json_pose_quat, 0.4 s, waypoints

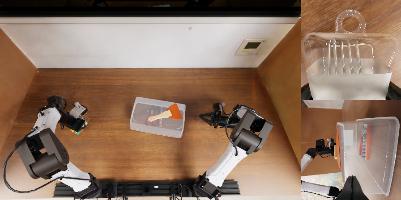R 345 -293 103, 31 93 -19, -3 -19 -98, 0. L 321 383 52, 12 -12 -99, -47 -88 5, 64. Camera 26 -8 896, 47 -1 -88, -1 -100 1
{"right": {"position": [0.345, -0.293, 0.103], "rotation": [0.625, -0.764, 0.112, -0.114], "gripper": 0.000}, "left": {"position": [0.321, 0.383, 0.052], "rotation": [0.042, 0.968, -0.238, 0.073], "gripper": 0.064}}

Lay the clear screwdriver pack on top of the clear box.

{"left": {"position": [0.351, 0.258, 0.139], "rotation": [0.024, 0.978, -0.184, 0.092], "gripper": 0.023}}
